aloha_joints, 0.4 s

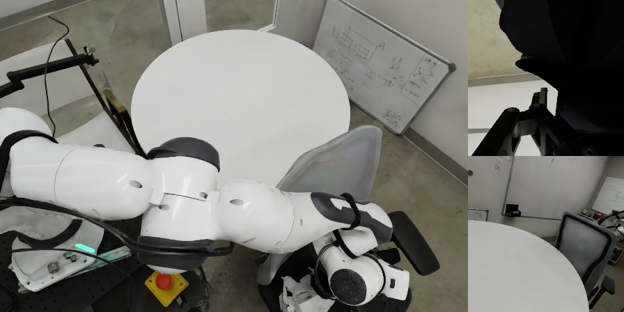R joints -51 77 12 -61 59 165 -92, 608 -570 42, 64 -15 -75, 24 97 2, 61. Camera 155 -453 937, 34 41 -85, 76 -65 0
[-0.893, 1.351, 0.205, -1.070, 1.038, 2.872, -1.606, 0.72]

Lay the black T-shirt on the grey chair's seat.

[-0.896, 1.632, 0.219, -0.717, 1.025, 2.833, -1.624, 1.00]
